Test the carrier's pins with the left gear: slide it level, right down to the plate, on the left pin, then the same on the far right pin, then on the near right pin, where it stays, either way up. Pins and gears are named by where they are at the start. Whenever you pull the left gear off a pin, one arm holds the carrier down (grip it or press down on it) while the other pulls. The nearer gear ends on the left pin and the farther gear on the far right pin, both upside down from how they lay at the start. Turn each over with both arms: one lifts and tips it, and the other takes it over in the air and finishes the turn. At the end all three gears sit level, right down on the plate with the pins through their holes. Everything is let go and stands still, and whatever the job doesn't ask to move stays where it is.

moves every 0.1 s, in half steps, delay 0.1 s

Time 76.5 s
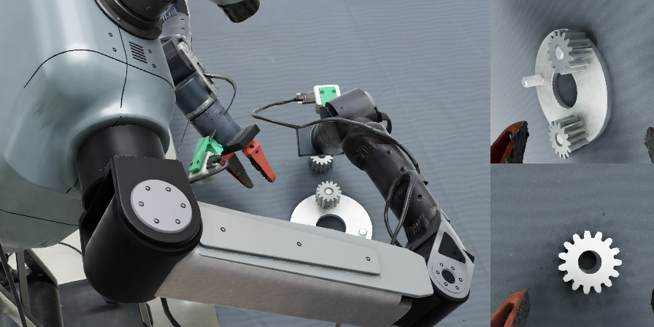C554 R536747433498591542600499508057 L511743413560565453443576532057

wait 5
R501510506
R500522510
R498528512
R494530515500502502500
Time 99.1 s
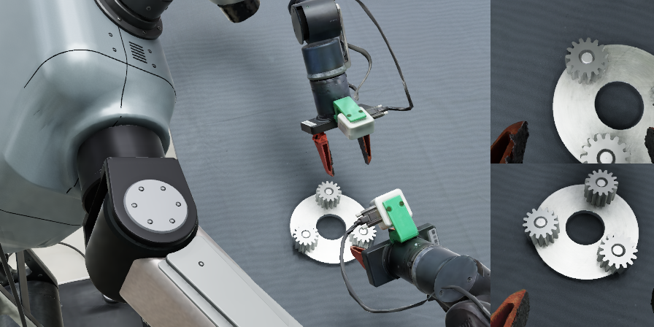C554 R549728378470569566591499542057 L545736415525576440407501462057

hold
hold
hold
hold
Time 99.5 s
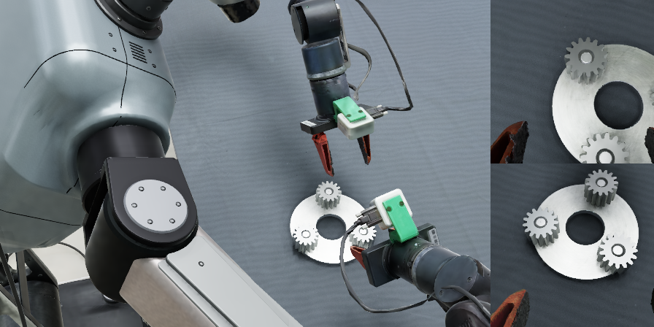C554 R549728378470569566591499542057 L545736415525576440407500462057

hold
hold
hold
hold
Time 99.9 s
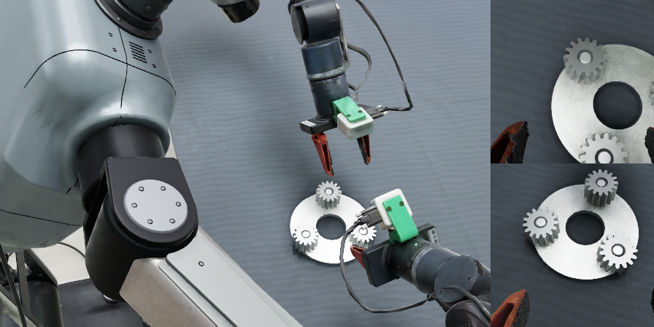C554 R549728378470569566591499542057 L545736415525576440407500462057

hold
hold
hold
hold
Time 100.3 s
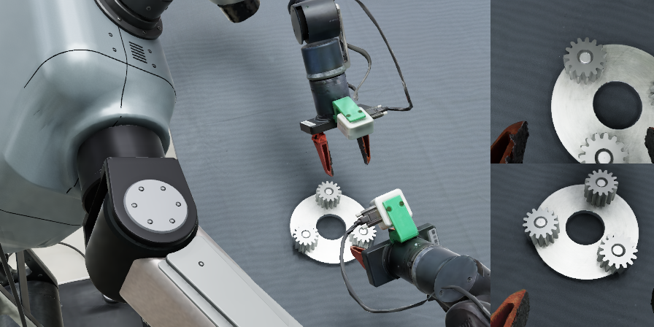C554 R549728378470569566591499542057 L545736415524576440407500462057

done
